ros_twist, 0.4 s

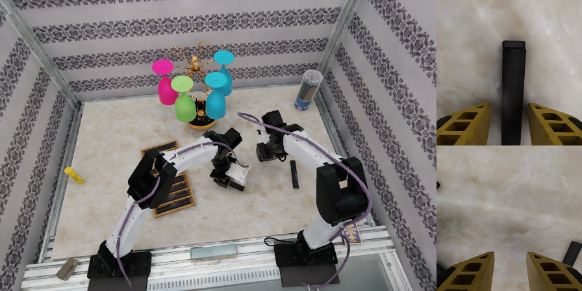R 348 -220 83, 29 5 -96, 20 -98 1, 30. L 282 -72 20, -16 -26 -95, -87 50 1, 34. Camera -127 -14 933, 53 -2 -85, -5 -100 0

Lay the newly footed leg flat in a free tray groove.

right_twist: {linear: {x: 0.000, y: 0.000, z: 0.000}, angular: {x: 0.01, y: -0.01, z: -0.01}}
right_gripper: {position: 0.030}
left_twist: {linear: {x: -0.001, y: 0.000, z: 0.000}, angular: {x: 0.00, y: 0.00, z: 0.00}}
left_gripper: {position: 0.035}
